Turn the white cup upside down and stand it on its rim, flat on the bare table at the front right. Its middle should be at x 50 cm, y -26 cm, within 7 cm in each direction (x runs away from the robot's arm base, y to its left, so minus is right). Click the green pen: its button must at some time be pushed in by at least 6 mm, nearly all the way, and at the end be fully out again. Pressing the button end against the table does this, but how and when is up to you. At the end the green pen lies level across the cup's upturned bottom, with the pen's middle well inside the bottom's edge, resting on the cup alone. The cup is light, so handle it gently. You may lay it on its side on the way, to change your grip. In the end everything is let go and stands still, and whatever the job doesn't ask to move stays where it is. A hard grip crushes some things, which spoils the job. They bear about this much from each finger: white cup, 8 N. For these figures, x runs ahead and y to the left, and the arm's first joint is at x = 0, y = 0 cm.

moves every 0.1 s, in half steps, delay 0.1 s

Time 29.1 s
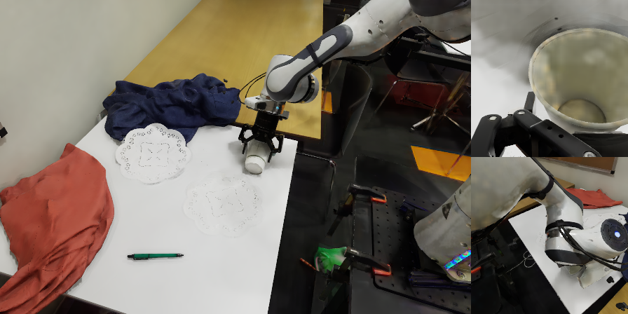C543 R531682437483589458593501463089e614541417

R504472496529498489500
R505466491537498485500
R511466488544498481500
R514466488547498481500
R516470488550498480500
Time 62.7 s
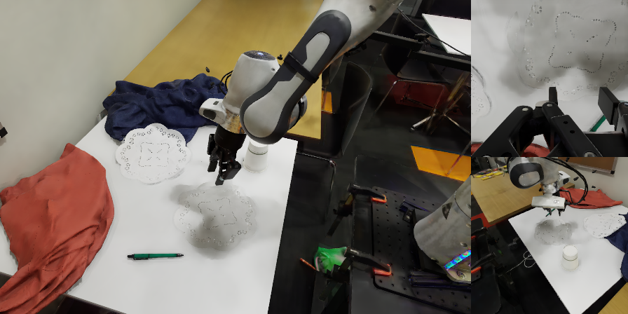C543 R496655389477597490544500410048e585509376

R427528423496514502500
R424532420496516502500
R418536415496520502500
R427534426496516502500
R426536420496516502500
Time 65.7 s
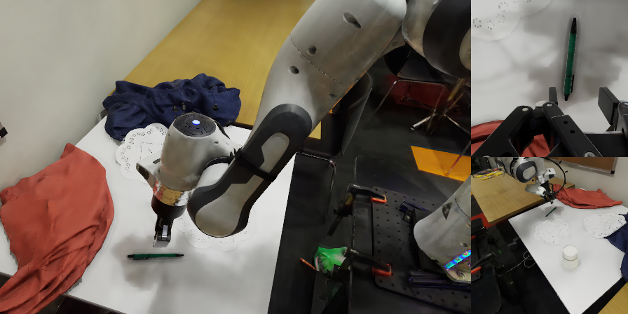C543 R465665348474597498509500400048e563523344

R499494501
R502492504
R504494504
R507494504
R507496504
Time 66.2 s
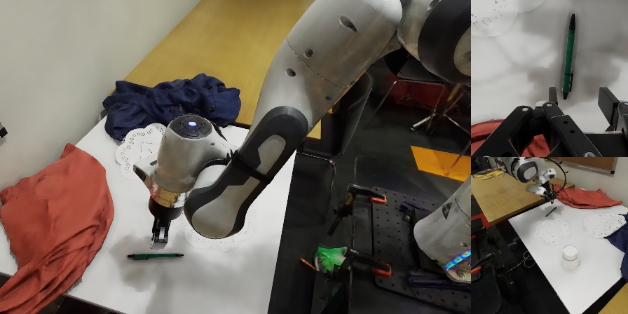C543 R464665348474597498509500400048e562525344

R507496501
R507496498
R507496498
R507496498
R507496498
R506496500
R506496500
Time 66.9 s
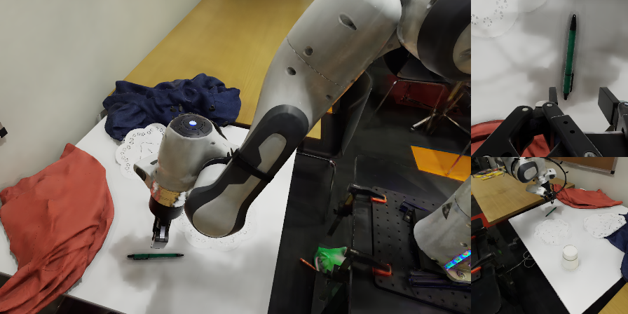C543 R464665348475597497509500400048e563524344

R504496501
hold
hold
hold
hold
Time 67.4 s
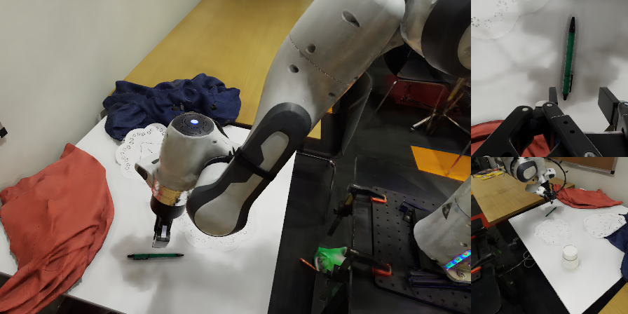C543 R465664348475597497509500400048e563523345

hold
R515512516
R533520529
R551532546
R560534556
R561534558500496506500
R564534558500496506500
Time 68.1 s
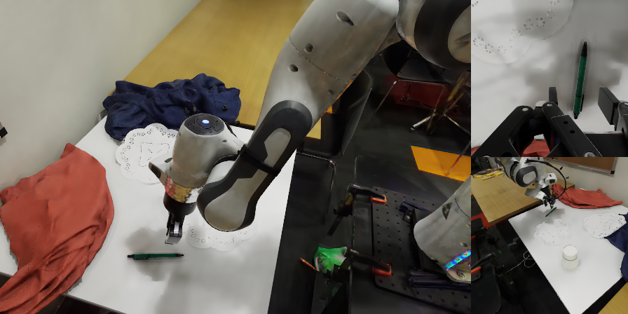C543 R473669354477597497507499400048e563523349

R564534558502496507500
R564534558503496506500
R543524539503496506500
R540528539503496506500
R540536539502494507500
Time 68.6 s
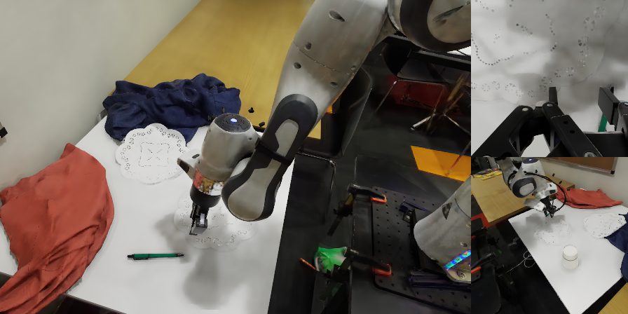C543 R485675365477597497507499400048e565523358

R536536538502494507500
R532548537502496507500
R524556536502496507500
R511556523502496507500
R501556514502496507500
